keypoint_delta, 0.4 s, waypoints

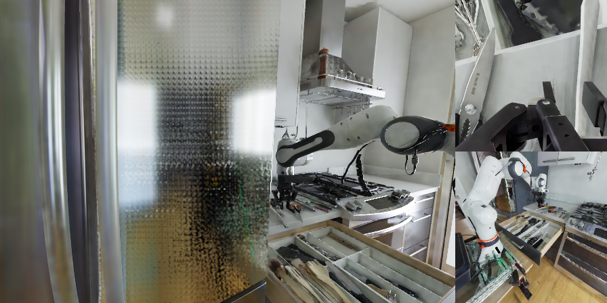R 306 363 909, 2 100 -7, -98 1 -19, 31. Camera 429, 0 9 100, 100 -3 0

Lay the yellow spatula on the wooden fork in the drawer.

R486506470494500499503499501
